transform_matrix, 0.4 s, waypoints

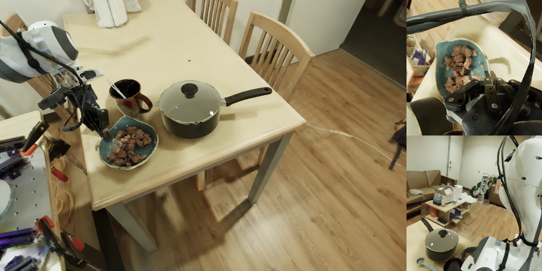R 300 123 28, 8 -61 -79, -55 63 -54, 7. Camera 356 -416 584, 31 54 -78, 87 -49 0
matrix: -0.828 -0.555 0.079 0.300 -0.481 0.631 -0.608 0.123 0.288 -0.542 -0.790 0.028; gripper: 0.007

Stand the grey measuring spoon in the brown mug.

matrix: -0.827 -0.557 0.078 0.302 -0.481 0.629 -0.611 0.122 0.291 -0.542 -0.788 0.030; gripper: 0.026
